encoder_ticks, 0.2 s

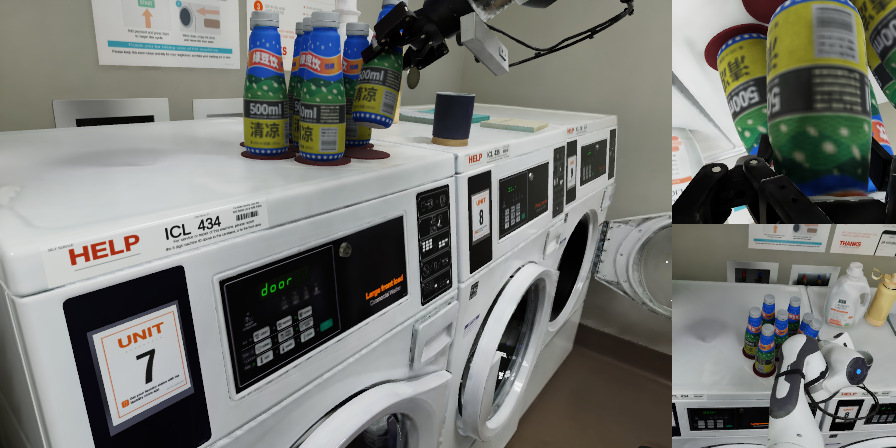R joints -19 -2 -4 -109 51 144 -47, 674 -216 148, 79 17 -59, 2 95 30, 63. Camera 202 432 145, 61 -72 -33, -75 -66 5
1834,2024,1998,809,2630,3686,1512,63

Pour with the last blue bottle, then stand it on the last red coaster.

1861,1999,2029,748,2586,3807,1427,23
